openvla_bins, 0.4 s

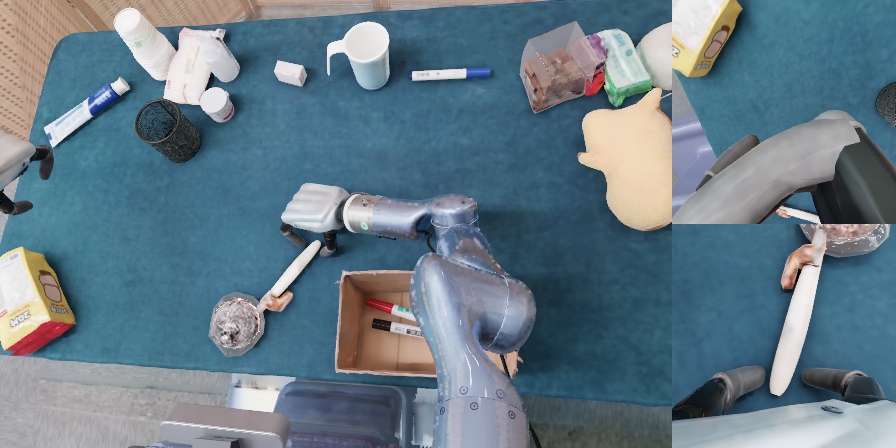R -41 40 897, -9 75 65, -90 -35 27, 32, tips -13 97 117, -31 125 143, -34 76 91, -46 75 79, -60 76 58. L -446 -51 760, 14 37 92, 36 -88 30, 38, tips 3 93 118, 20 133 139, 25 79 87, 42 76 78, 55 79 64. Camera 859, -18 -28 -94

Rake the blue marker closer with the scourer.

129 130 131 128 129 128 0 130 131 123 128 122 126 128 128 128 128 128 128 128 128 128 128 128 128 128 128 128 108 128 128 128 128 128 128 128 128 128 128 128 128 128 128 128
